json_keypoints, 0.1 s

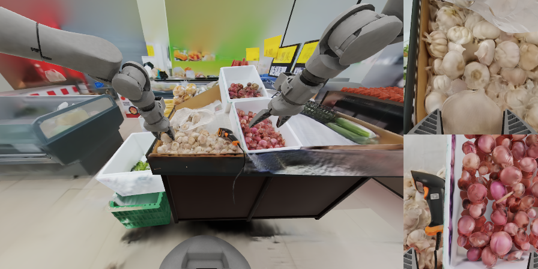R 505 -264 233, 51 2 -86, 3 -100 0, 119. L 544 209 135, 46 -1 -89, -6 -100 -2, 67. Base. Camera 46 24 474, 84 0 -54, 0 -100 0
{"right": {"points": [443.3, -266.2, 336.1, 502.3, -194.8, 233.1, 506.9, -333.5, 233.0]}, "left": {"points": [489.1, 210.9, 242.0, 541.3, 165.9, 134.6, 546.9, 252.3, 136.1]}, "base": [0.0, 0.0, 0.000]}

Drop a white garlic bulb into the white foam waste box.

{"right": {"points": [443.1, -266.0, 336.0, 502.3, -194.8, 232.9, 506.8, -333.5, 233.1]}, "left": {"points": [493.2, 211.4, 244.3, 546.6, 167.3, 138.0, 551.2, 249.5, 138.1]}}
